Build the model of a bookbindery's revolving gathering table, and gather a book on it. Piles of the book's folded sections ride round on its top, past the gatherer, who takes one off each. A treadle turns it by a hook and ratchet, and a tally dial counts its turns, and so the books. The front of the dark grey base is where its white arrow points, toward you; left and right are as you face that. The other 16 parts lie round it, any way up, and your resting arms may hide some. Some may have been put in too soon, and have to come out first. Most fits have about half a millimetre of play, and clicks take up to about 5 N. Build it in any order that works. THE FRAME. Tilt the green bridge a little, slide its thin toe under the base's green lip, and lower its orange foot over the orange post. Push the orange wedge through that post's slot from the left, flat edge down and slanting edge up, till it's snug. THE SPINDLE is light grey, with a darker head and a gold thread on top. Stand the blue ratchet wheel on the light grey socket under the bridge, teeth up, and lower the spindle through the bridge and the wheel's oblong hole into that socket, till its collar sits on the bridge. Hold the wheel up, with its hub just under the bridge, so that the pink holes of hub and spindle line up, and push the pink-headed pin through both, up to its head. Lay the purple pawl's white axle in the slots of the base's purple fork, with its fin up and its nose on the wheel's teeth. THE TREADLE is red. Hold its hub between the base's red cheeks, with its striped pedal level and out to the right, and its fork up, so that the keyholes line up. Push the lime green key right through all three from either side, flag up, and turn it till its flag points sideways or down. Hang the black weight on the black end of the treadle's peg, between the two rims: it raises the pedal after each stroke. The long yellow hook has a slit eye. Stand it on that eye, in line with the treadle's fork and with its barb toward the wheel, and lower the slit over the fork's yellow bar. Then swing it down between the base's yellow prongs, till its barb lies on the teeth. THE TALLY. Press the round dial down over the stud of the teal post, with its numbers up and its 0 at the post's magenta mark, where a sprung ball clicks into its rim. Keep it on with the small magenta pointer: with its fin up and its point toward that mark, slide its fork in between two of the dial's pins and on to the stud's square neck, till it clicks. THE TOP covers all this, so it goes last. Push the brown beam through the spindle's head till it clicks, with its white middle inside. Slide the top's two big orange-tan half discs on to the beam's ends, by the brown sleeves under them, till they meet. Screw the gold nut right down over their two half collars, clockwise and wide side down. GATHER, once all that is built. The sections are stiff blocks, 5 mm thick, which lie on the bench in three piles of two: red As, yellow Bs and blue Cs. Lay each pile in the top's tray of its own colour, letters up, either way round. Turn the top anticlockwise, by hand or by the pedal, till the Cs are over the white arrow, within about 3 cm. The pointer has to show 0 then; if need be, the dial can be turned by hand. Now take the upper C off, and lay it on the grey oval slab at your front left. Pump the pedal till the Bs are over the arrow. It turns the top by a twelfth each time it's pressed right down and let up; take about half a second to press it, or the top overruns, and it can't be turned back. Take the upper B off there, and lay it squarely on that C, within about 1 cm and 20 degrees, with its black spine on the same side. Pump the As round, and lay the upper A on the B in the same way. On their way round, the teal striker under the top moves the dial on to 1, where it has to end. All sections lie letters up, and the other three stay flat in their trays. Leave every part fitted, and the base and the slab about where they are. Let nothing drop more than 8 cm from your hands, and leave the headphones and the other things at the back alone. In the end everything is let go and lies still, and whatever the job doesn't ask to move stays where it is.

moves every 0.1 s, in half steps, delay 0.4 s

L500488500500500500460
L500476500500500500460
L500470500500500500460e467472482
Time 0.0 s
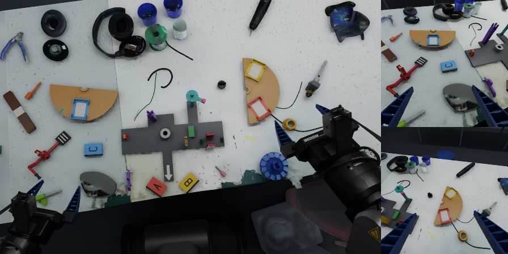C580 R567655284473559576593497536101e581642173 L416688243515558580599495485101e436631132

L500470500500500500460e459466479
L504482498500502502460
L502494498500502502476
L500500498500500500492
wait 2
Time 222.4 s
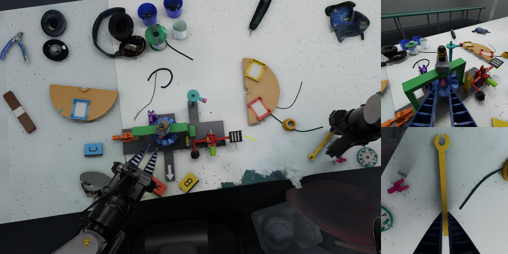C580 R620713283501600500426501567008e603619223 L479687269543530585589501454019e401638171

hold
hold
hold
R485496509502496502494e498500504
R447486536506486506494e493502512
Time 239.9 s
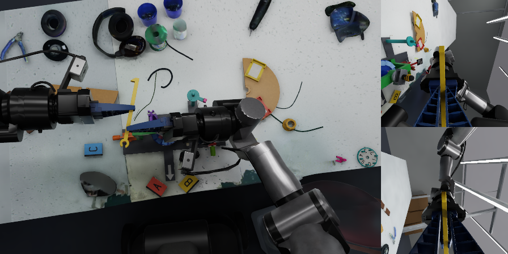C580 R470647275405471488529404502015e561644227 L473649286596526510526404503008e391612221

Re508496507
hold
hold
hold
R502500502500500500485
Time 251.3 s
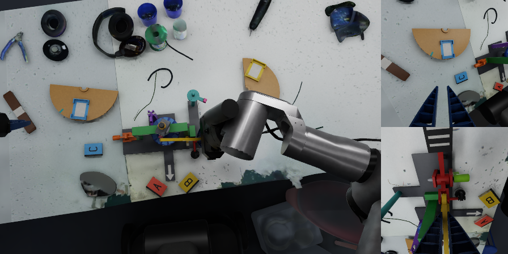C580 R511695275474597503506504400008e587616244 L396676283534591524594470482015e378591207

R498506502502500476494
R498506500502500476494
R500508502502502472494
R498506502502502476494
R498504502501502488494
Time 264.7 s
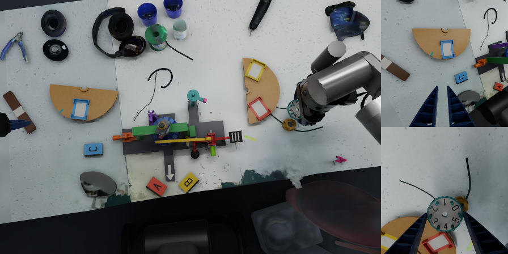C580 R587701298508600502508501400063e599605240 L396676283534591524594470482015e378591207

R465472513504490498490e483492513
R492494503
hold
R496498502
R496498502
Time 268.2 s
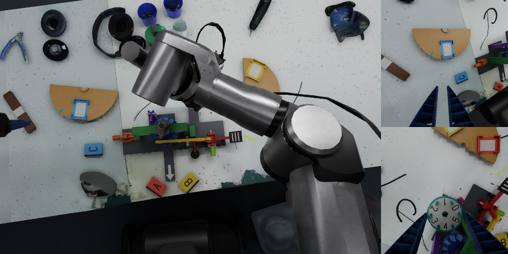C580 R507684305520597514558500418063e546605261 L396676283534591524594470482015e378591207

R500512498
R500512498
R500512498
R500512498
R500510498
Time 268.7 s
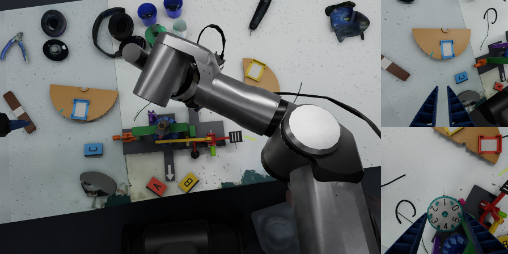C580 R507685306520597515558501418063e546605261 L396676283534591524594470482015e378591207

R500506498
hold
hold
hold
hold
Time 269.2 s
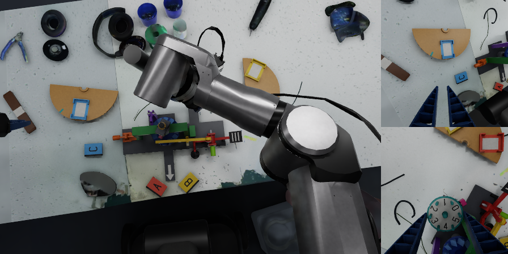C580 R507687306520597515558501418063e546606261 L396676283534591524594470482015e378591207

hold
hold
R500500500502502500514
R500500500502502500508
hold
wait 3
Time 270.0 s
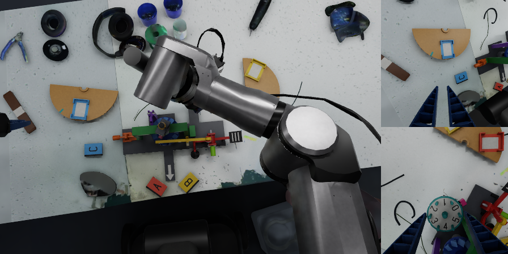C580 R507687306520597515557501418069e546606261 L396676283534591524594470482015e378591207

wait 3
R498488498
R496476498
R492470497
R494476498
R494478498
R494474496
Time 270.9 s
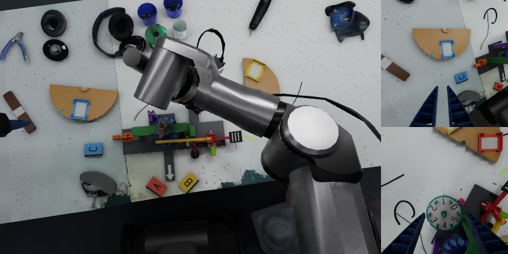C580 R507686305520597515557501418071e546605261 L396676283534591524594470482015e378591207

R492468495
R494476498e497472508
R496488502e498478506
R502494506
hold
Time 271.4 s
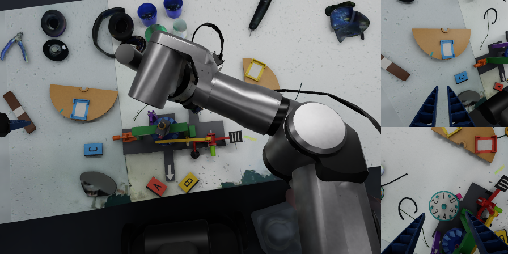C580 R505680304520597515557501418071e547603262 L396676283534591524594470482015e378591207

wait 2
R510500503498502504500e512504499
R535502513493510516500e552516496
R576502526492522529500e601528487
R617494539498530534500e636532474
R643484547504532530500e639526460
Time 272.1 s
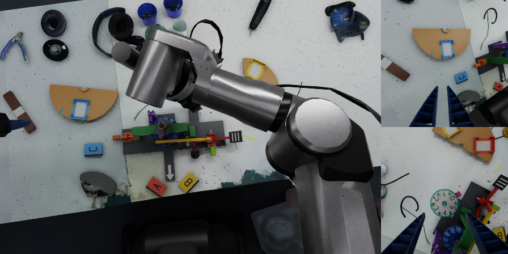C580 R505678304519597515557501418071e549600262 L396676283534591524594470482015e378591207

R639478540508528523500e618516454
R598482525507520513500e577508466
R542494507504508504500e531504484
R506500498
hold
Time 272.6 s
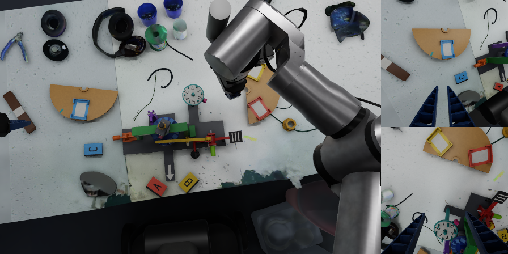C580 R529674313498599513538513408071e572605257 L396676283534591524594470482015e378591207

hold
hold
R504506496498502502500e502504498
R517518491496504504500e511512489
R533534482493508508500e520524477
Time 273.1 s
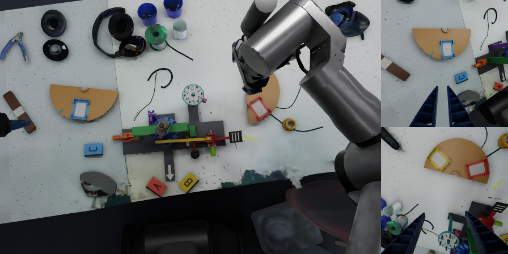C580 R538673315495599516532517407071e581606253 L396676283534591524594470482015e378591207

R552550472491514511500e531536464
R569562461489518511500e540542453
R588570450487522511500e544546441
R607574442487524511500e549546429
R625576431489528509500e552542418
R640574418490530505500e553534410
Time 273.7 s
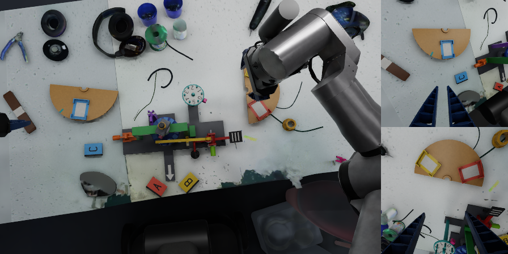C580 R545680312490599512525514404071e586611248 L396676283534591524594470482015e378591207

R651568407490530501500e551524405
R658556401490530497500e547514403
R658546393492530493500e543504403
R652532393493528489500e539496407
R642520392493522487500e532490416
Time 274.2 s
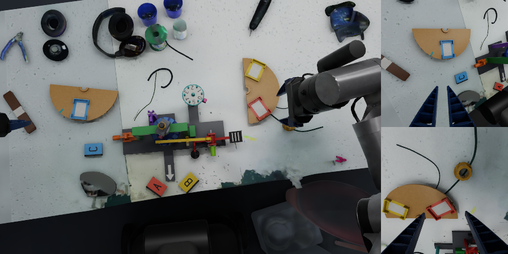C580 R571695298484598507505508400071e597621231 L396676283534591524594470482015e378591207

R625508405495518490500e526486426
R604502417497516490500e520484439
R577498437497512492500e513486455
R545498459496506496500e508492475
R519500483e503496490
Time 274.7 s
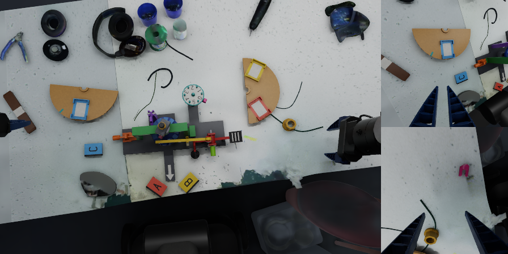C580 R613705271492600504480502402071e608621207 L396676283534591524594470482015e378591207

R504500494
hold
hold
hold
R498500498500500500460
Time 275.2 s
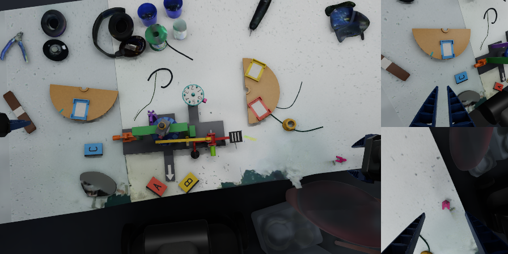C580 R626705260498600503474502404071e611618199 L396676283534591524594470482015e378591207

R500500498500500500460
R500500500500500500461
R500500500500500500480
R500500500500500500492
hold
hold
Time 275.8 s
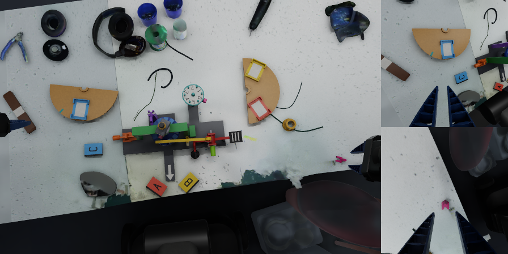C580 R626705260498600502474502404031e611618199 L396676283534591524594470482015e378591207

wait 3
R500508500
R500516500
R496518502
R496518502498500500500
R496516502
R496510502
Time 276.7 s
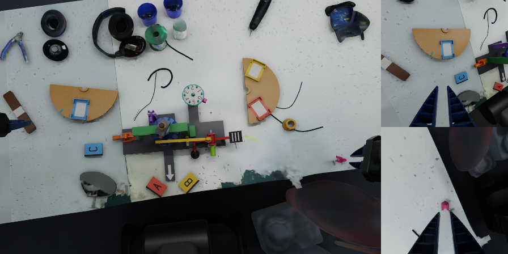C580 R627706260498600502474502404017e611619199 L396676283534591524594470482015e378591207

R496508502
R498510502
R498512502
R496512502
R496512502498500500500
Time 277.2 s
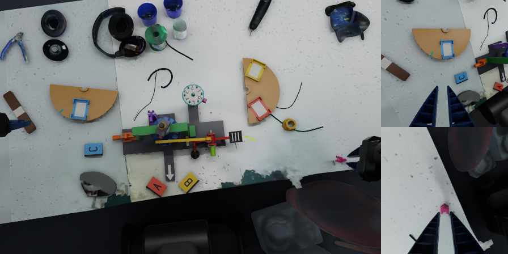C580 R626709260498600501473501404017e610620200 L396676283534591524594470482015e378591207

R496512502
R496510502
R496512502
R498512502
R498512502
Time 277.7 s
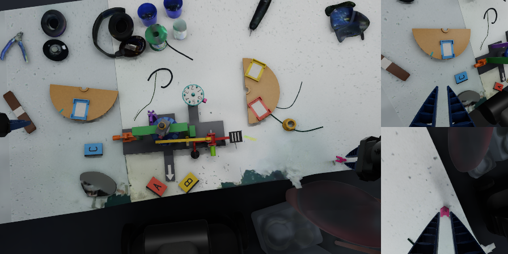C580 R626711260498600500473500404017e609621201 L396676283534591524594470482015e378591207

R498510502
R496510502
R496508502
R496504502
hold
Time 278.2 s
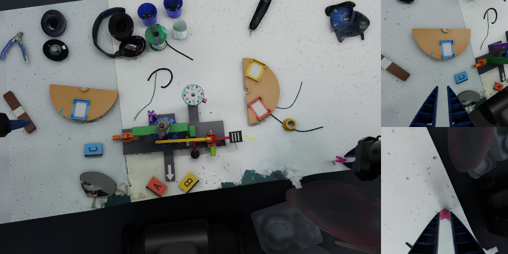C580 R626714260498600500473500404017e608622202 L396676283534591524594470482015e378591207

hold
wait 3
R500502500500500500483
R500502500500500500483
R500500500500500500494
R500500500500500500495
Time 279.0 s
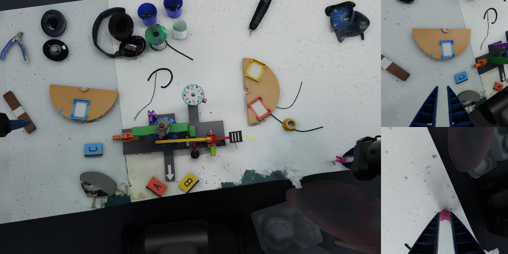C580 R626715260498600500473500404017e608623203 L396676283534591524594470482015e378591207

R500500498500502500495
hold
hold
hold
hold
R500488500
